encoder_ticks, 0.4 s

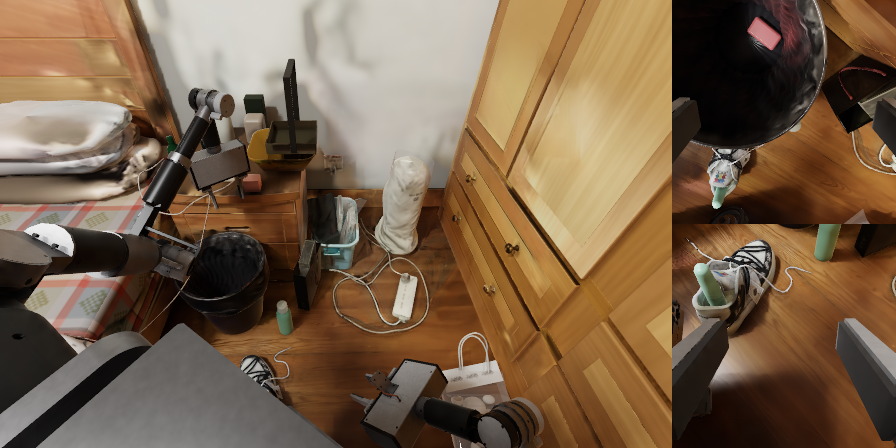R joints 121 -90 -140 -86 48 66 -33, 379 138 376, 7 71 -70, 99 -11 -1, 44. L joints -121 -60 83 -86 -25 120 -63, 562 711 503, 0 -1 -100, 95 -31 0, 72. Torso joints 145. Base. Head 34 43. Camera 128 43 1086, 61 41 -68, 56 -83 0
3422,1025,456,1071,2600,2802,1668,44,672,1365,2996,1069,1758,3418,1330,72,145,0,0,2048,2440,2538

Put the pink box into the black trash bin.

3422,1025,456,1071,2600,2802,1668,44,584,1398,3076,1147,1709,3401,1479,72,145,0,0,2048,2439,2538
